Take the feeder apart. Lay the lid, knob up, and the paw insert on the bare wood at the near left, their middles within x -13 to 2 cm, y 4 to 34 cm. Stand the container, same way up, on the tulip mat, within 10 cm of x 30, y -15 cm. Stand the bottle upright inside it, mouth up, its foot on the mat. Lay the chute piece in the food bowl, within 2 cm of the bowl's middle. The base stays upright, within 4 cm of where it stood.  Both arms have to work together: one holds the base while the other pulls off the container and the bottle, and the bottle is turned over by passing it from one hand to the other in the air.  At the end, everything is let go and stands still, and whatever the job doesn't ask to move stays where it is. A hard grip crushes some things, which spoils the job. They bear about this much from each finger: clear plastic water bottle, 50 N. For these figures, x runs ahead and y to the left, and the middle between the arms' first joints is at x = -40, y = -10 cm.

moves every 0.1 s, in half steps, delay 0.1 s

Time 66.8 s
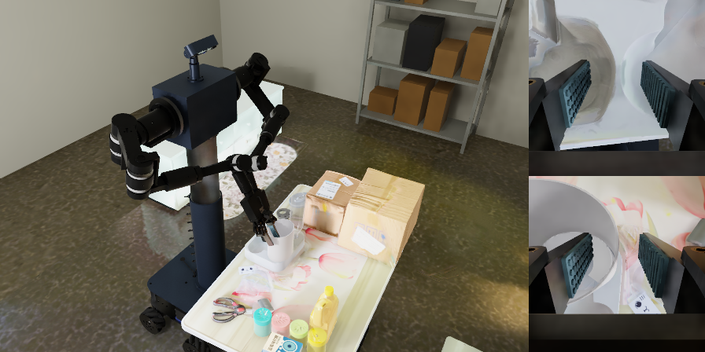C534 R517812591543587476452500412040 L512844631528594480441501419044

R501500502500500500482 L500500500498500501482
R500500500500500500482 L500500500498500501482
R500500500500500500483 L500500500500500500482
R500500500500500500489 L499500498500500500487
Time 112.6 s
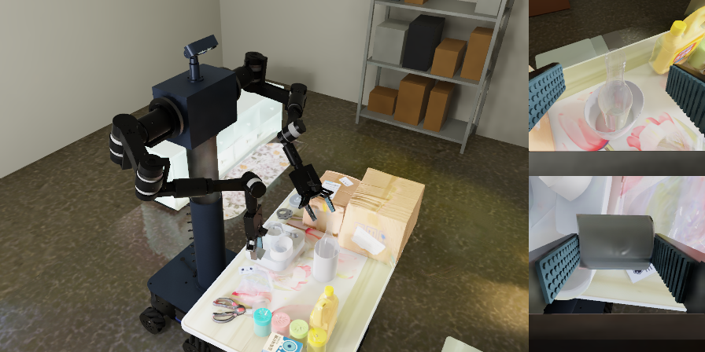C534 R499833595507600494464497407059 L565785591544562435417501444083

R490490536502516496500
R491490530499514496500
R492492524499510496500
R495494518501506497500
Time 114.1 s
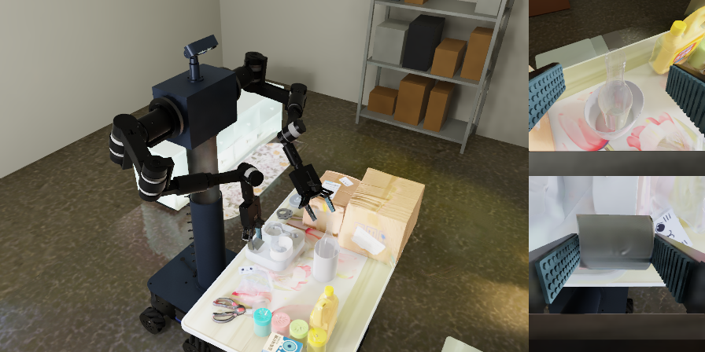C534 R498832607510599493451499413059 L565785591544562435417501444083

R509514523
R509514523
R509514523
R509514523
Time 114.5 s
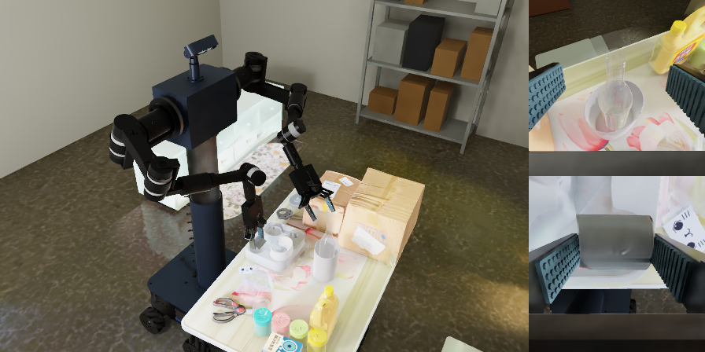C534 R500835612510599493451499413059 L565785591544562435417501444083

R510514525
R510514525
R509512523
R503518512
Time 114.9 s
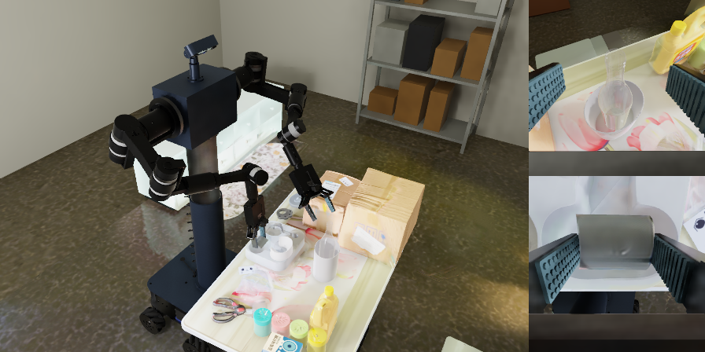C534 R502838617510599493451499413059 L565785591544562435417501444083

R502526503
R500528500
R498528501
R498528501
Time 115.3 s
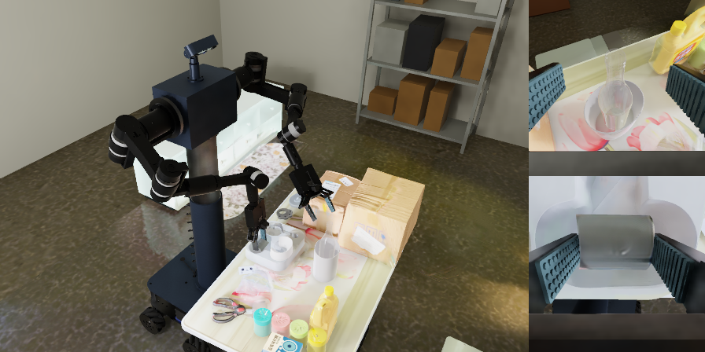C534 R502843617510599493450499413059 L565785591544562435417501444083

R499528503
R499522503
R500510500502502499514
R500502500500502500510
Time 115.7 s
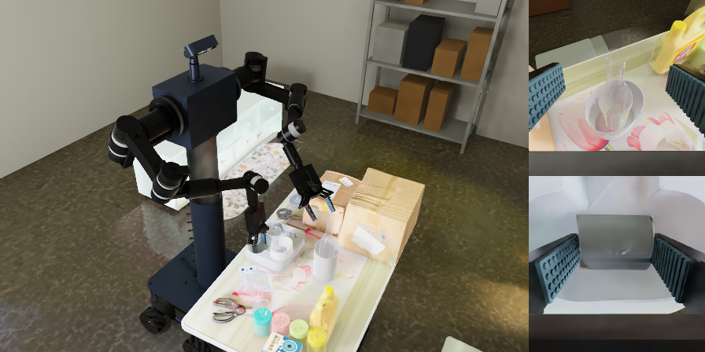C534 R502848618511599494450500413060 L565785591544562435417501444083

R500500500500500500508
hold
hold
hold
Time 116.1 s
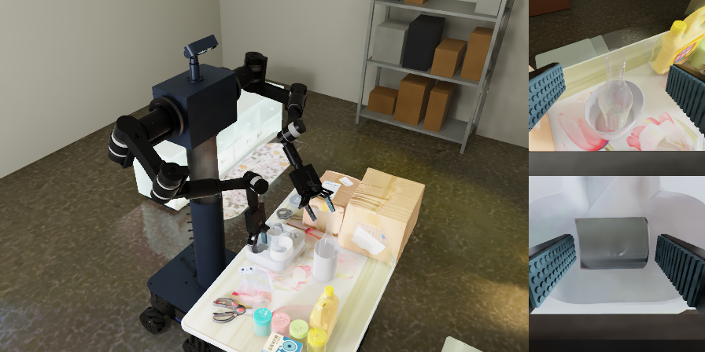C534 R502849617511599494450500413068 L565785591544562435417501444083

R501488502
R500476500
R500472500
R500472500
R502472499
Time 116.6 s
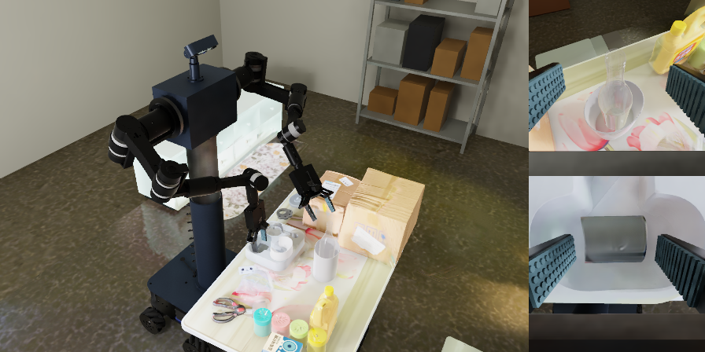C534 R502844618511599494450500413068 L565785591544562435417501444083

R502478499
R500478500500500500516
R500474500500500500516
R502472499500500500513
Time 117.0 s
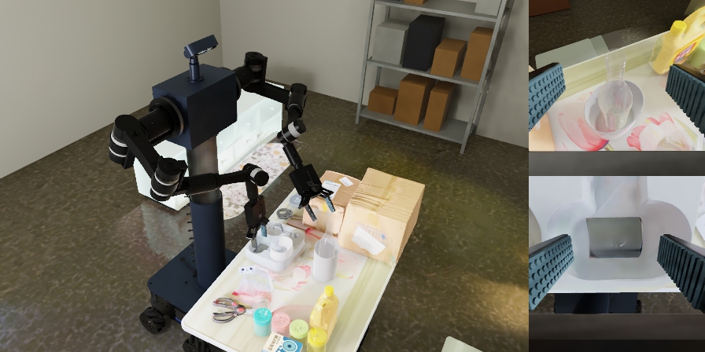C534 R502839618510599494450500413076 L565785591544562435417501444083

R502472499500500500505
R500472500
R500484500
R502496499
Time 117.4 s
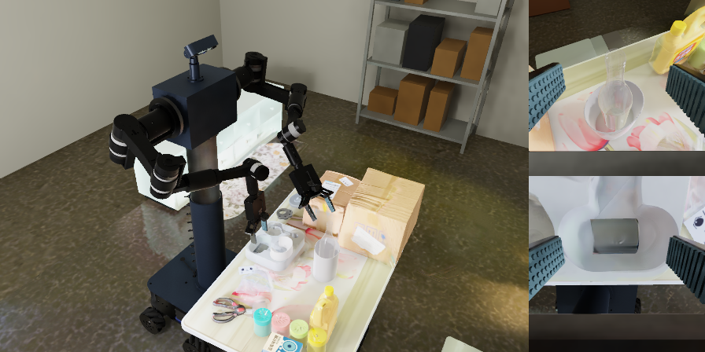C534 R502833618510599494450500413083 L565785591544562435417501444083

hold
hold
hold
hold
